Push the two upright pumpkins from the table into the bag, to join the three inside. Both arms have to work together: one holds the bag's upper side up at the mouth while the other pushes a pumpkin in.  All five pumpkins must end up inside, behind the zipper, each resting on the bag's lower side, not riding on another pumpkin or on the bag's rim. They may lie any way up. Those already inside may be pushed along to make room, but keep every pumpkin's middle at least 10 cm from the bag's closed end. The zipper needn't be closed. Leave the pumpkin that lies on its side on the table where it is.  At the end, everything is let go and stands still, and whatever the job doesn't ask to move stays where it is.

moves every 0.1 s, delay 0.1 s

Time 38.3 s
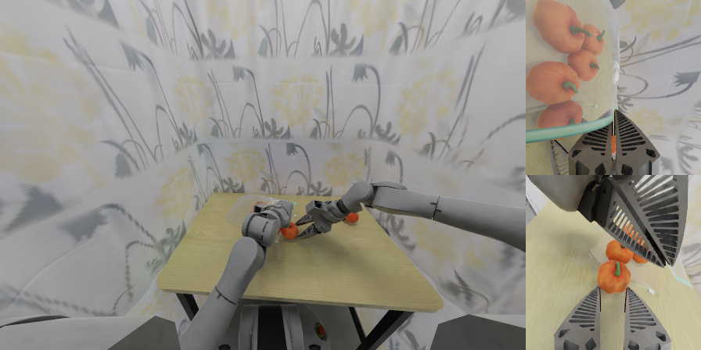C527 R535640381447578534516470594056e623560278 L535616390542544580515410542003e443605265 E500527

R478502511499502519500
R478502512499502519500
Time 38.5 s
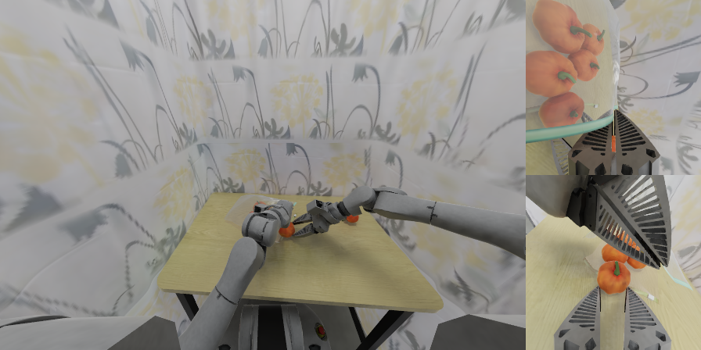C527 R531639384438570534521473594056e622563278 L535616390542544580515410542003e443605265 E500527

R478502512499502519500
R480502511500502518500
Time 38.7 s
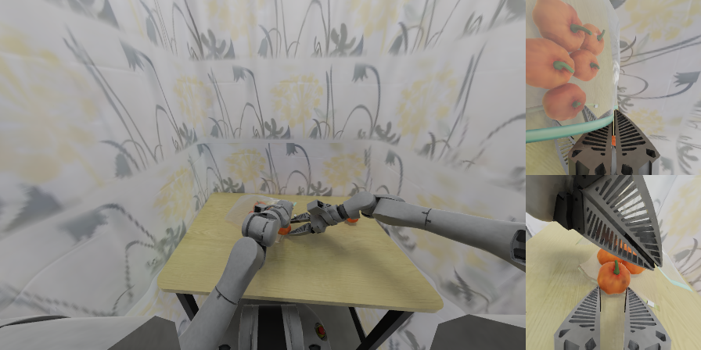C527 R527639387429561535526476594056e619567278 L535616390542544580515410542003e443605265 E500527

R481503509500502516500
R485503506500501512500
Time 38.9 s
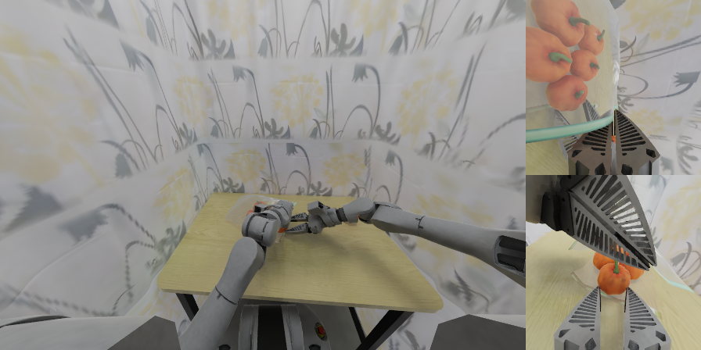C527 R524639390423552537530478593056e615572280 L535616390542544580515410542003e443605265 E500527

R488501504500501509500
R498499498500501505511e494511495
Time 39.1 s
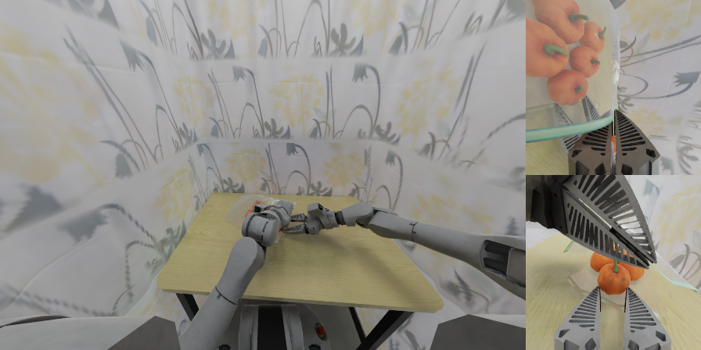C527 R522639391421548538531479593056e614574280 L535616390542544580515410542003e443605265 E500527

R508500493500500502511e501505491
R520501483499499500507
